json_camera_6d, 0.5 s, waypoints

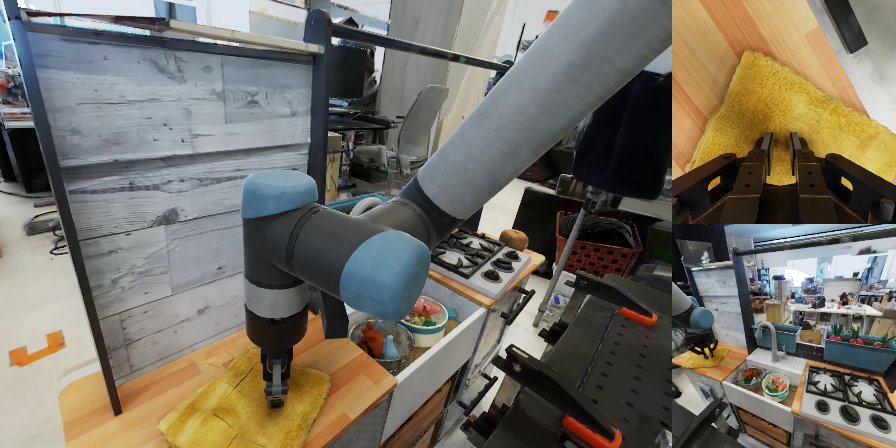R -82 228 450, -9 91 41, 16 42 -89, 16. Camera 429, 9 -91 -40
{"arm": {"position": [-0.082, 0.228, 0.450], "rotation": [0.983, 0.012, 0.181, 0.159, 0.421, -0.893], "gripper": 0.016}}

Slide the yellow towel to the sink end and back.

{"arm": {"position": [-0.100, 0.240, 0.423], "rotation": [0.984, 0.009, 0.180, 0.160, 0.418, -0.894], "gripper": 0.016}}
